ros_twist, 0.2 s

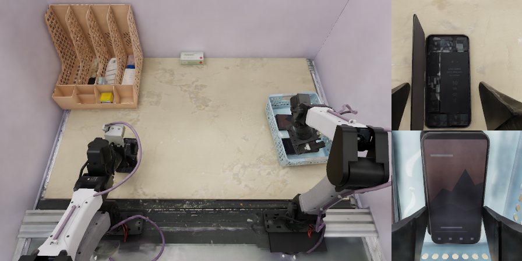R 280 -376 28, 4 -48 -88, -99 -11 2, 70. L 245 292 53, 81 -6 -59, -8 -100 -1, 88. Camera -111 33 859, 48 -1 -88, -2 -100 1

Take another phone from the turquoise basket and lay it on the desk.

right_twist: {linear: {x: -0.038, y: 0.004, z: 0.156}, angular: {x: 0.00, y: 0.16, z: 0.00}}
right_gripper: {position: 0.029}
left_twist: {linear: {x: -0.020, y: 0.022, z: 0.181}, angular: {x: -0.02, y: 0.14, z: -0.01}}
left_gripper: {position: 0.088}
